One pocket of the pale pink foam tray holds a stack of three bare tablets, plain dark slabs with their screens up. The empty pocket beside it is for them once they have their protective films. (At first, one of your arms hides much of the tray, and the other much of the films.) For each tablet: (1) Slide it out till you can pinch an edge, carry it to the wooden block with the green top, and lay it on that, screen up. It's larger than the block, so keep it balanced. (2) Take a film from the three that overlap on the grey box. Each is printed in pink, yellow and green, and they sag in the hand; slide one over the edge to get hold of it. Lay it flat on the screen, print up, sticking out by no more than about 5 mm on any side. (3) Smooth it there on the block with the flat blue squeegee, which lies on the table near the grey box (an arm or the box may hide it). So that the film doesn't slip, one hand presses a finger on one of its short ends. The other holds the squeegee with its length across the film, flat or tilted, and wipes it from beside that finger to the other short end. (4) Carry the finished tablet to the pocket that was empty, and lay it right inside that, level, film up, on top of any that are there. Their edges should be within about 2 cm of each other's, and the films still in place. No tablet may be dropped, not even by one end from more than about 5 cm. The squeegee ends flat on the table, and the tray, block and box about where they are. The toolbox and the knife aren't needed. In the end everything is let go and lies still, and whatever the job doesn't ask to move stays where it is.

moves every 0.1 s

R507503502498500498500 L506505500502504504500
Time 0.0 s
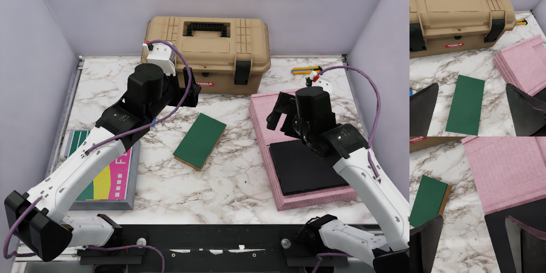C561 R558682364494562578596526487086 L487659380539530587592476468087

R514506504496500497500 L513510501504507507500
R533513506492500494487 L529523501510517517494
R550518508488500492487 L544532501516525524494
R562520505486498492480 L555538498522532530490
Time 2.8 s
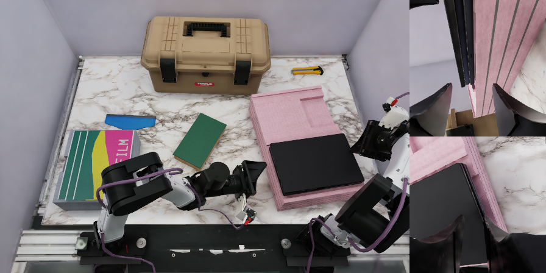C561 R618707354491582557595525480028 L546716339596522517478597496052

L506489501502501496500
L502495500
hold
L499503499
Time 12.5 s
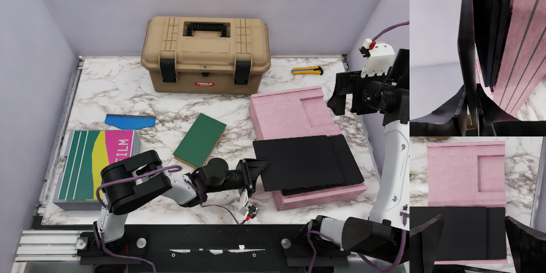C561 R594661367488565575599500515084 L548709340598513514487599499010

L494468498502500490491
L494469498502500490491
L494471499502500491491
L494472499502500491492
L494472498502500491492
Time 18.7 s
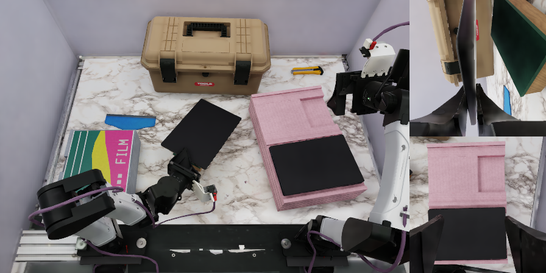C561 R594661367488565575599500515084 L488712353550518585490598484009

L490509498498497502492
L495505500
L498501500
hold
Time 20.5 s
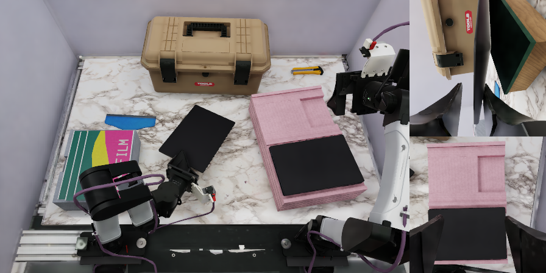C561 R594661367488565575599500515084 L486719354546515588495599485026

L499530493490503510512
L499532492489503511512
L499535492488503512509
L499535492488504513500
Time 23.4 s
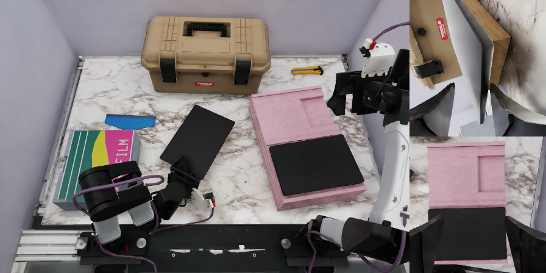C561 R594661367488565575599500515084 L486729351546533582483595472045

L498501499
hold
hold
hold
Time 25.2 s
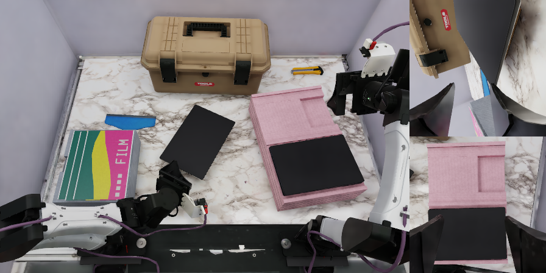C561 R594661367488565575599500515084 L480716341545540580483592464045

L478493509480488511493
L465491522476478507484
L455490529473471504488
L443492530469464501479
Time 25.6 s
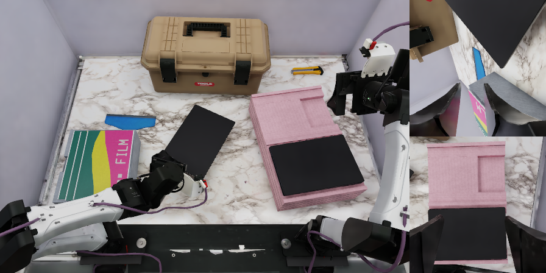C561 R594661367488565575599500515084 L470710350522558579489582443027

L436494527466460497487
L430496517466457493484
L428497508466455489492
L429499495467455486492
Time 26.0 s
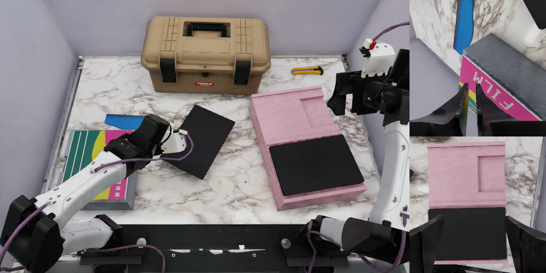C561 R594661367488565575599500515084 L448706362492577563525563427008

L431500487468454483500
L435501478471452481494
L439501472472452479500
L445500466475450477500
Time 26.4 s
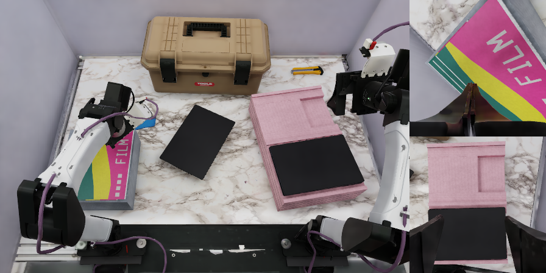C561 R594661367488565575599500515084 L424706362480591535569539438000

L450499464477449475500
L456497461480449474500
L461496460481449474500
L471503464485459477500
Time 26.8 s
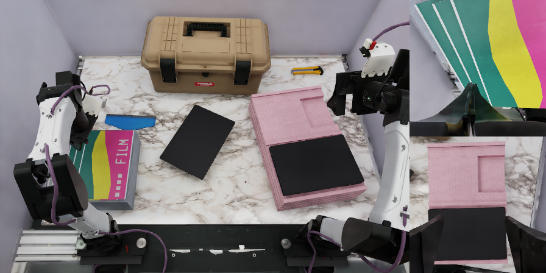C561 R594661367488565575599500515084 L404706355486599510597516479000

L479510470489469481500
L492517479493483486500
L497519488496492490500
L502514493497497492500
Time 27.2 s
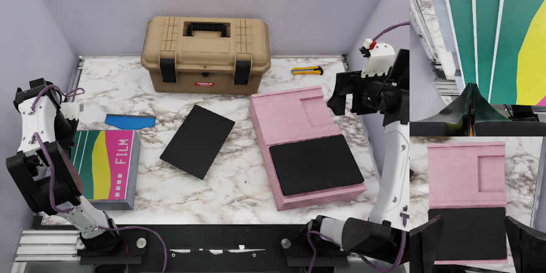C561 R594661367488565575599500515084 L397711350494600502600506498000

L505511495498498494500
L505505496498499495500
L506502495499499495500
L506501494498499495500
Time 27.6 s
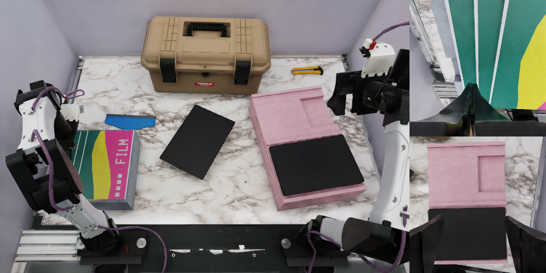C561 R594661367488565575599500515084 L396712351495600503600505499000

L507501493498499495500
L506501493498499496500
L505501493497500496500
L504500494497500497500
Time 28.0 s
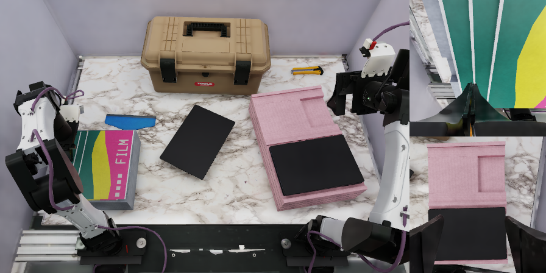C561 R594661367488565575599500515084 L398713350499600502600501500000

L502499496
L501499498
hold
L499499502
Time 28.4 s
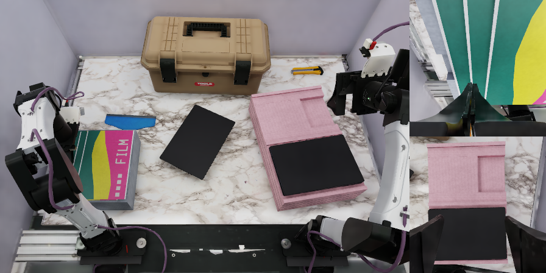C561 R594661367488565575599500515084 L398713348500600499600500500000

L498499502
L498499502
L498498502
L498498502
L498498502
L499498502
L499498502
L499498502
L499498502
L499499502
hold
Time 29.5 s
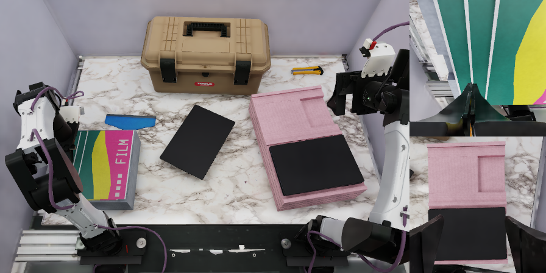C561 R594661367488565575599500515084 L398713349500600500600500500000

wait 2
R496502507501496498500 L500503500
R493504513502493497500 L501506500
R481510529505484493500 L501508500
R472517543508476489500 L501510500
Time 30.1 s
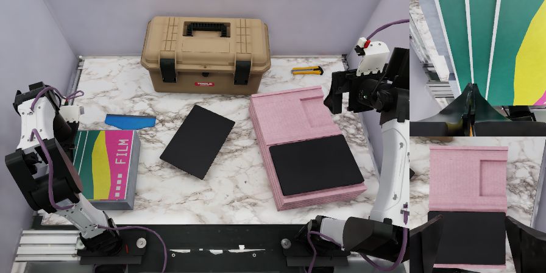C561 R591662371484564575598498522084 L398713349500600501600500500000

R460521553511469486495 L501512498
R454521557515466485495 L502514497
R448518555519466484492 L503516496
R443516552521465484495 L503516496
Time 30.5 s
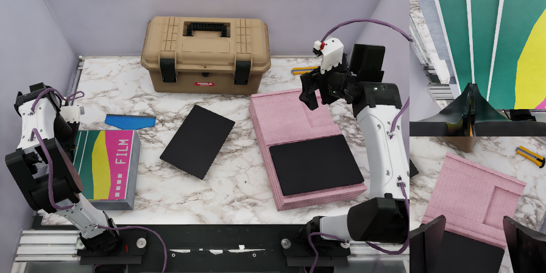C561 R576672386468561572584484551078 L398714350499600502600501500000

R438514546523465485493 L503517496
R434514542524466486500 L503517496
R430516534525466487494 L503514496
R427516528525466488500 L503512496
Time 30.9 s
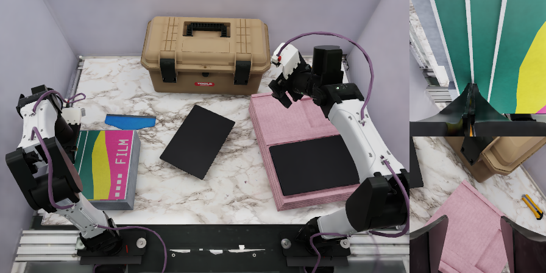C561 R555680396450554568560464572071 L397716350499600502600501500000

R424516521526467489494 L507510496
R422515516527467490500 L512509496
R420516506528468491494 L517509495
R419515500529468492500 L521507496
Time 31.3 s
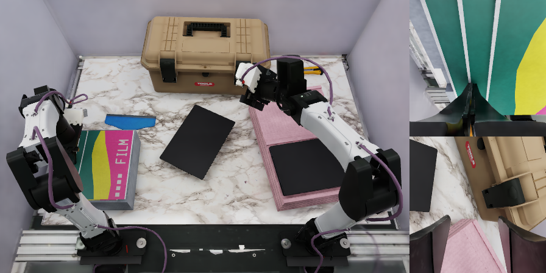C561 R531689398434547558530445578065 L399717350499600501600501498000

R420514491530468494494 L524506496
R420513485530469495500 L528505495
R422512477530469496494 L530504494500497498500
R423512470531470498500 L530504494500496498500
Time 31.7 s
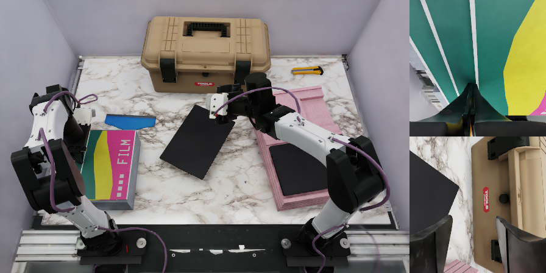C561 R509696393422541547505429570060 L404717350498600500600502496000

R427511462531470499493 L527504494500496498500
R430511456531471501500 L525504495500496498500
R435509449531471502494 L521504495500496498500
R438508443532472504500 L518504494500496498500
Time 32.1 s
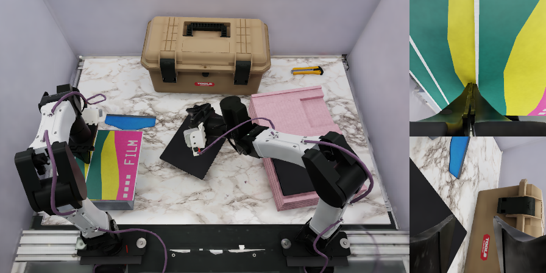C561 R484704377409532527483413547053 L410717350498600500600502497000

R444507437532472506494 L514504494500496498500
R448506432531472507500 L512504494500497498500
R455507436529475508494 L510504494500497498500
R461507441526479509500 L509504494500498498500
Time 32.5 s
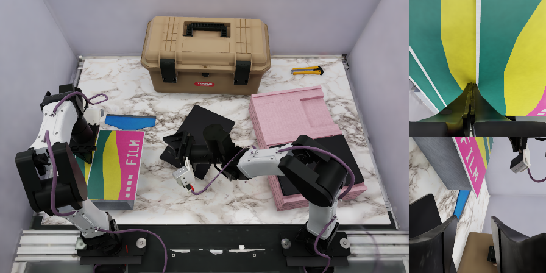C561 R470709358404526509477405522047 L411717350498600500600502498000

R466513460520486508500 L509503494500498498500
R470519476514491506500 L509504494
R477517492510496505500 L508504494
R481511501507499505500 L506504496
